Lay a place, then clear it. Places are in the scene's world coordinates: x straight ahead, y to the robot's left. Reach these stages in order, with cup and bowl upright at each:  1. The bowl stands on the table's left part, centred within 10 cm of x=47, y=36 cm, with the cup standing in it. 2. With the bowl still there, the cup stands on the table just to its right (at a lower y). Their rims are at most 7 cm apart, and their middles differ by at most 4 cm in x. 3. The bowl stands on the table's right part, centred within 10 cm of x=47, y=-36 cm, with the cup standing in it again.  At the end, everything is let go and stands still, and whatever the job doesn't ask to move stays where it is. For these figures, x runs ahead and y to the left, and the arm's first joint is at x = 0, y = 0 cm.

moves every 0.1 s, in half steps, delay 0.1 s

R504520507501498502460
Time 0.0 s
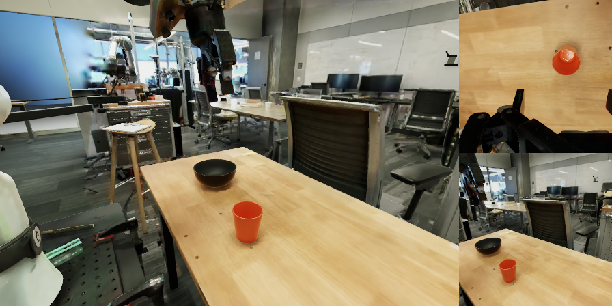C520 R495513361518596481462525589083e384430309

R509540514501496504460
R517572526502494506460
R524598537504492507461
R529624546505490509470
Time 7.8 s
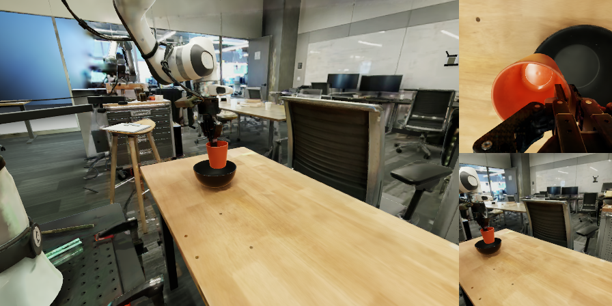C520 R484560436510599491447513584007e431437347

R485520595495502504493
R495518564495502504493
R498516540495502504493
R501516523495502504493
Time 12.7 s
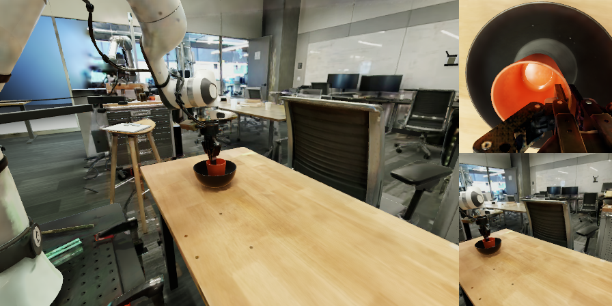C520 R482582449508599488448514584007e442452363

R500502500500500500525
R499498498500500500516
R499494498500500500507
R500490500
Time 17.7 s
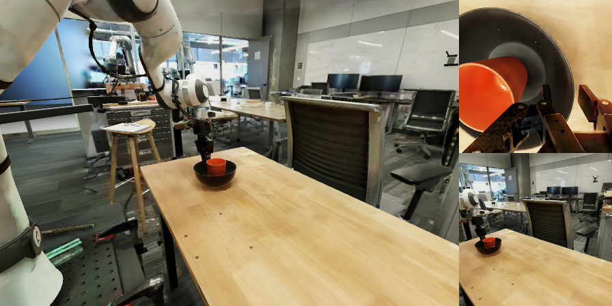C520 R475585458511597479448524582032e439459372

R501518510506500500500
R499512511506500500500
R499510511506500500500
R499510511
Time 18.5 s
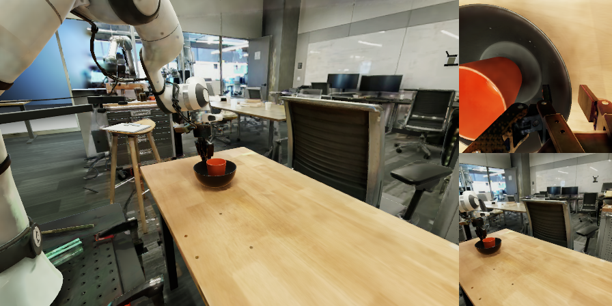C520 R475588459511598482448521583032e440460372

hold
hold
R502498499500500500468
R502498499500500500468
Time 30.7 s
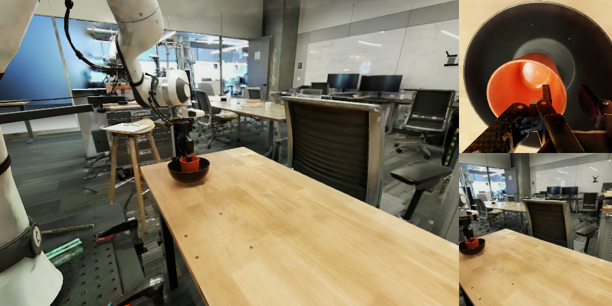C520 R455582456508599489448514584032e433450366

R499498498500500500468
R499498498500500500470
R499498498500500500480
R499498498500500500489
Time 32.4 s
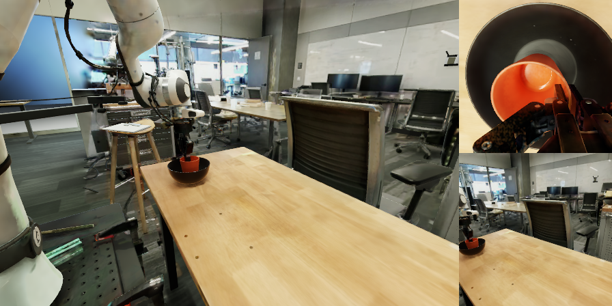C520 R455582456508599488448515584007e433450366

R501418502
R498390501
R507372477
R521366452
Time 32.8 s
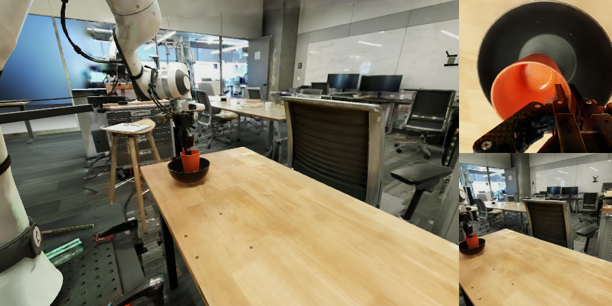C520 R456574457509599487449516584007e431447363

R544398411
R559434379
R566470356
R568490349
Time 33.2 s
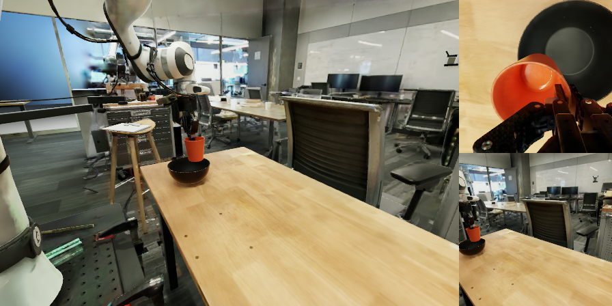C520 R464560447508599486449516584007e428440354

R560520368507498502494
R551544388508498500494
R530566422510498499494
R514578452508498500494
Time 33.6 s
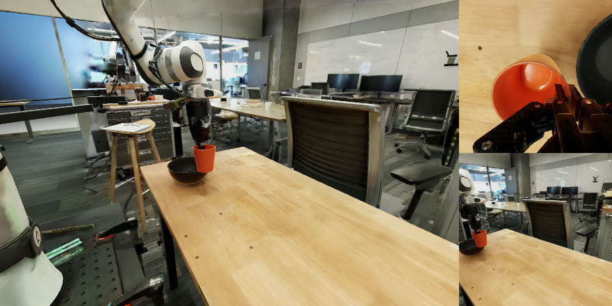C520 R474564428507599484449517584007e427435346

R505572475508496500494
R505568494508496498494
R507546502508496498494
R508526506507498496494
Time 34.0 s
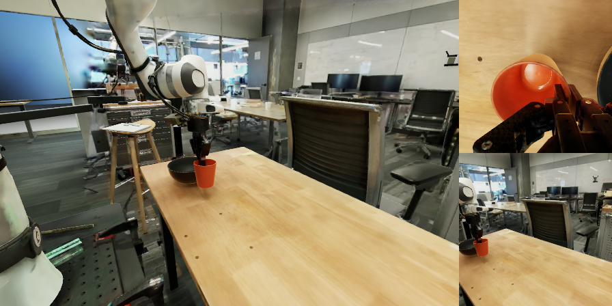C520 R475574422506599485448515584007e430436347

R508510506507500496494
R508500506507500496494
R508498506507500496494
R508498506507500496493
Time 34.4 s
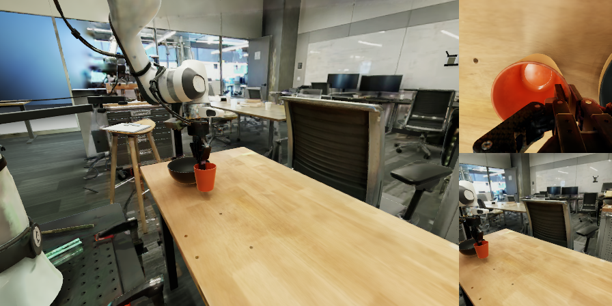C520 R475576423505599486447515584007e431437348

R507500502505500496494
R506500498
R503498495
R501498496
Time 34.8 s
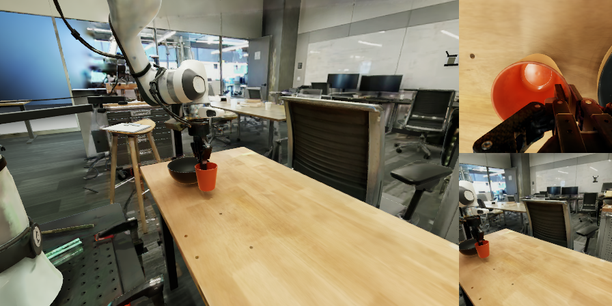C520 R476577424507599488447514584007e431437348

R499496498
R499496498
R499494498
R499496498
hold
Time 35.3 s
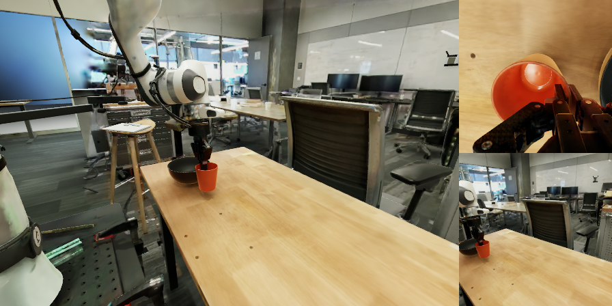C520 R476577423507599489448514584007e431437347

hold
hold
R499516498
R499530496
R501540496
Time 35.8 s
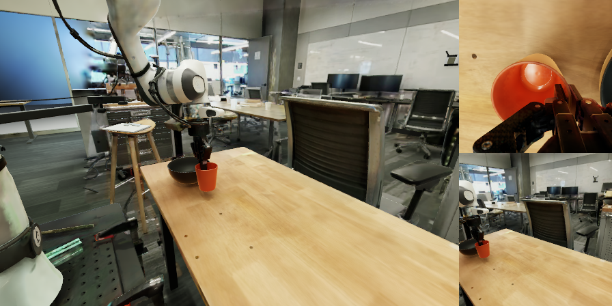C520 R476577423508599488448514584007e431437347

R501548497
R503546501
R504542505
R504532507
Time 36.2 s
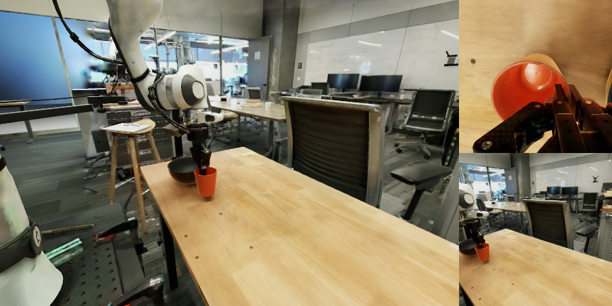C520 R475581421508599488447514584007e432438348

R505522509
R505518509
R505514509
R505514509
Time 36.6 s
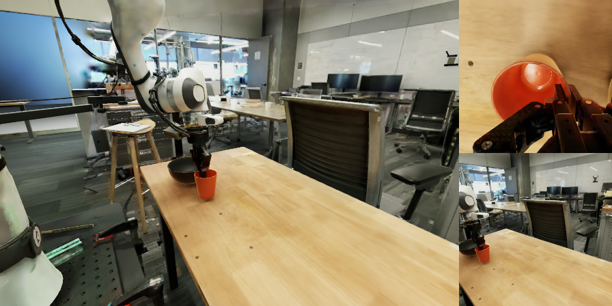C520 R475582421508599488447514584007e433439349

R505514509
R505514509
R505510509
R503506510
R502502508
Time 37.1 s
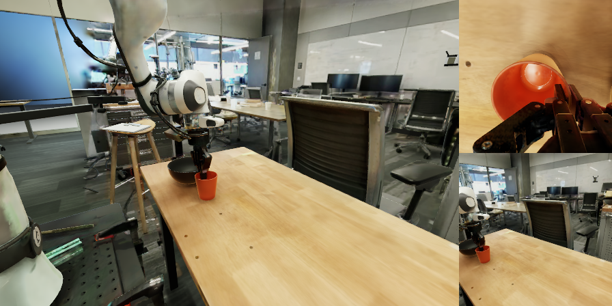C520 R476584421507599489448514584007e434439350

R499502504
hold
hold
hold
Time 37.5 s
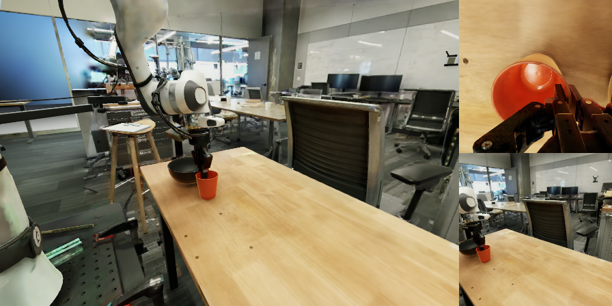C520 R476584422507599489448513584007e434440350

hold
R497500499500500500526
R497500499500500500526
R497500499500500500525
R499498498500500500516
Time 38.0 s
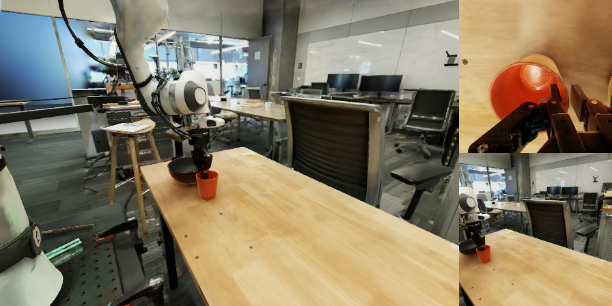C520 R476584422507599489448513584020e434440350

R502496499499500498507
R504496499
R502496499
R502496499
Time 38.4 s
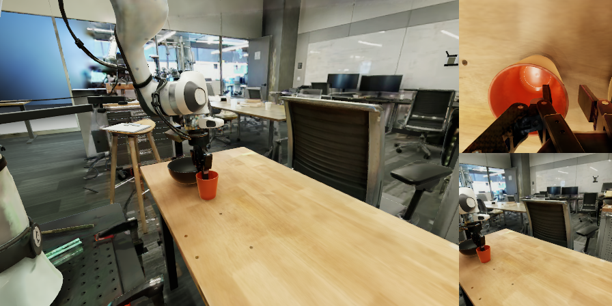C520 R476585422508599488448514584032e434440350

R501496497
R501496497
R499496498
R499496498
hold
R499496498
R499474498
R498452501
R495424504
R487404506
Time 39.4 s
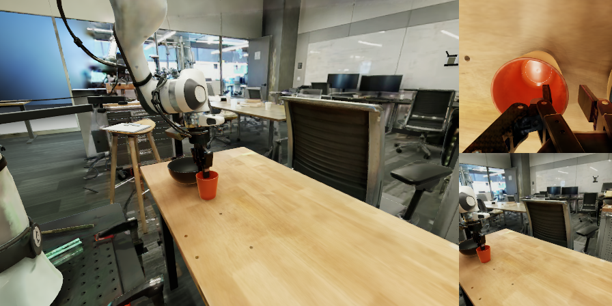C520 R477582423509599489448514584032e433439349

R461420537
R441442566497498505500
R418482599495498506500
R406512621493502504500
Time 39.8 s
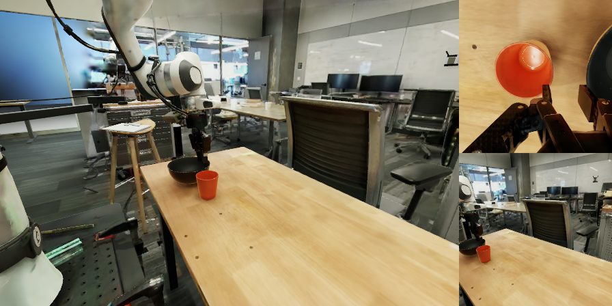C520 R474570429512599488448516584032e428436347

R405532632493502504500
R414546635491502505500
R429548629493502504500
R439548621493502504500
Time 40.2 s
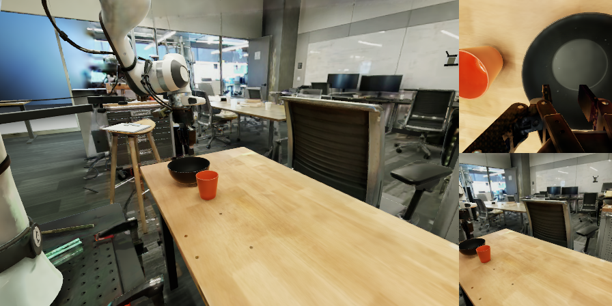C520 R459570446512598486448518583032e427441356

R448542608493502504500
R453538598492502502500
R459532584494502502500
R464528574495502504500
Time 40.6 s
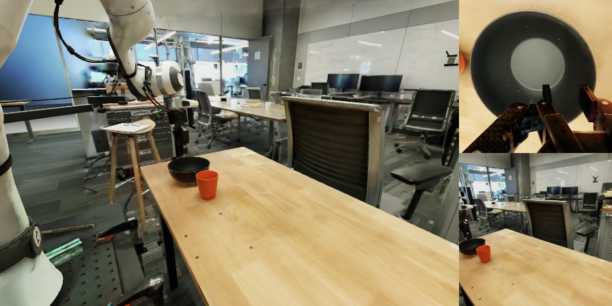C520 R450574461513598484448520583032e428449367

R478524551495500504500
R489520531
R496516516
R499514509
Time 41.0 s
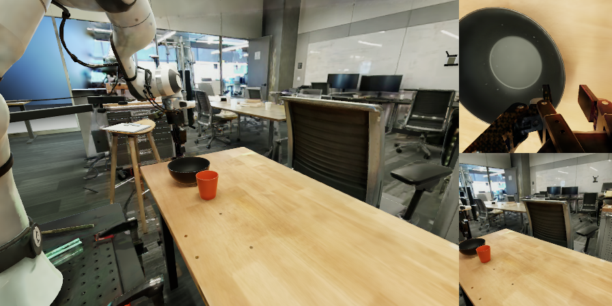C520 R447576468513598483448521583032e428454373

R497512505
R497512503
R495512504
R495510504
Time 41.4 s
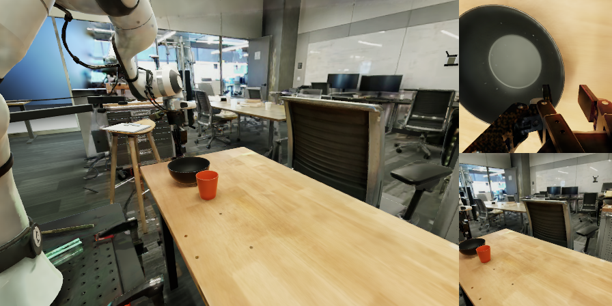C520 R447577469513598482449522583032e429456374

R496504501
hold
hold
hold
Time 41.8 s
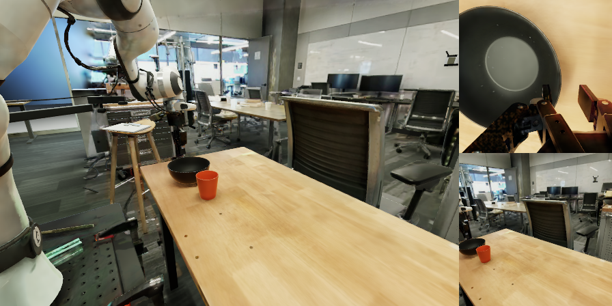C520 R447578469512598482449522583032e429457375

hold
hold
hold
hold
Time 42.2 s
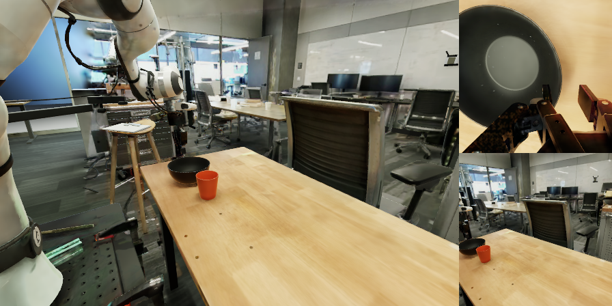C520 R447578469511598482448521583032e430457375

R500516494
R501534491
R505550488
R507562487
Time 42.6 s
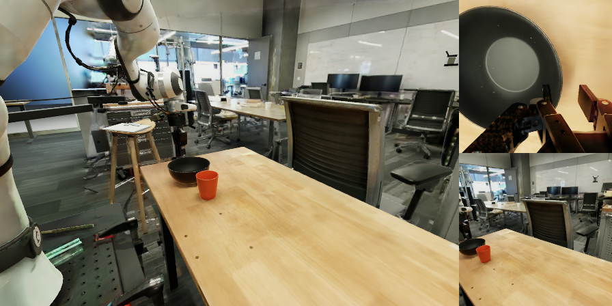C520 R447579468511598481448522583032e430457375

R510558493
R510550497
R509532501506502498500
R508518504505502496500
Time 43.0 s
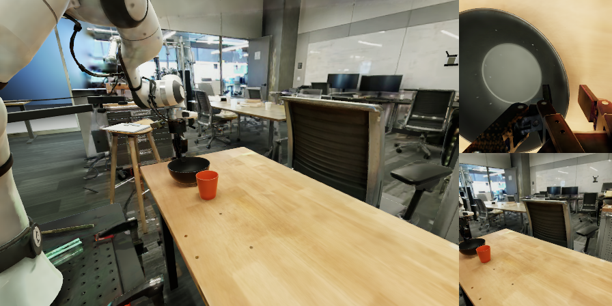C520 R447587466510597480447523582032e431460376

R508510506507502496500
R508508506507502496500
R506508505507502496500
R508508504505502496500
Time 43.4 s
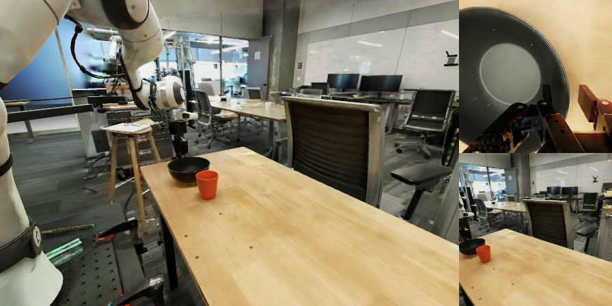C520 R447587467510598480447522582032e431461377

R504506501
R502504499
hold
hold
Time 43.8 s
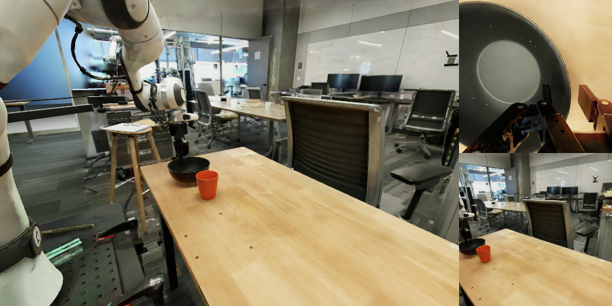C520 R448588467511598482448521583032e431461377

R498496501
R500496500
R502494499
R504494499
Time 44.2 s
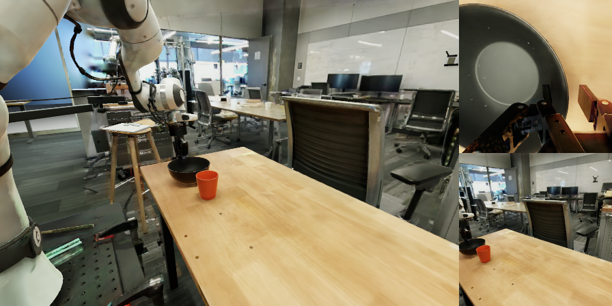C520 R448589467511598482448521583032e431461377

R502496499
R501496497
hold
hold
R499500496500500500468
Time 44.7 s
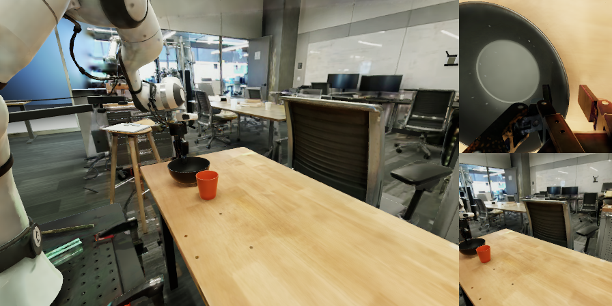C520 R448588467512598482449521583032e431460377

R499500496500500500468
R499500498500500500471
R499500498500500500480
R500500500500500500490
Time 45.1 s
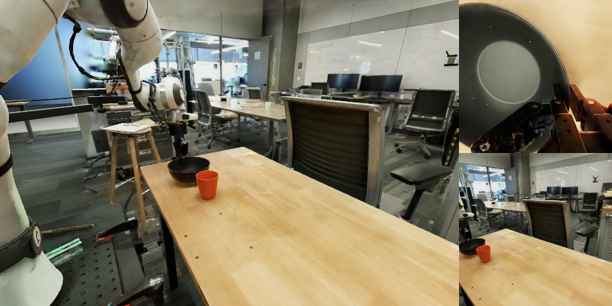C520 R448588467512598482448521583008e431460377

R500500500500500500494
R500500500500500500494
R500500500500500500494
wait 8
R501474502
R501450502
R501410502
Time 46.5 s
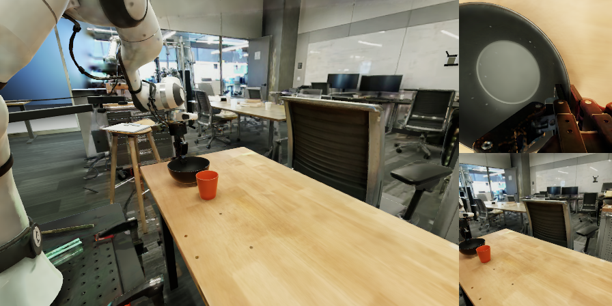C520 R448587467512598483448521583006e430459376

R499378496
R506354471
R514342450496500508494
R539382404496500508494
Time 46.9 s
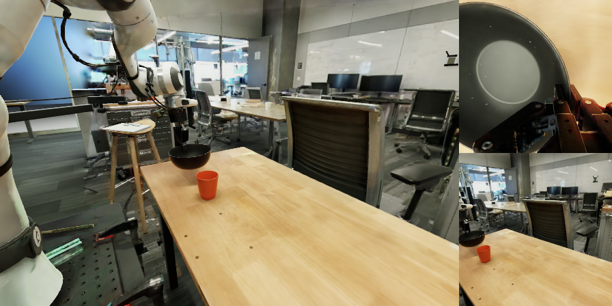C520 R451571468515598484450522584006e428452371

R562426363496498508494
R574470335494498508494
R576494328497498509494
R576504332500498508494
